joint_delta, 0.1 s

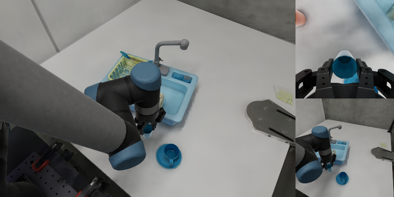R joints -212 -69 133 -155 -90 -96, 430 -114 104, 0 0 -100, 89 -45 0, 37. Camera 171 -317 742, 47 36 -81, 61 -79 0

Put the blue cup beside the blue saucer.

R492527505471500491463
